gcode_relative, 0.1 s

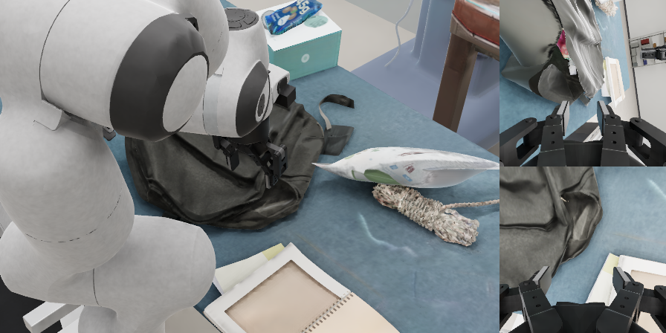R 363 -114 165, 14 4 -99, 21 -98 -1, 68. L 277 210 115, 20 -88 -44, -14 -47 87, 32. Camera -249 -767 999, 50 54 -68, 73 -68 0

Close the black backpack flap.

T1 G91 G1 X0.0 Y0.0 Z0.0 A0.0 B0.0 C0.0 S67.8
T2 G91 G1 X0.0 Y0.0 Z0.0 A0.0 B0.0 C0.0 S31.9
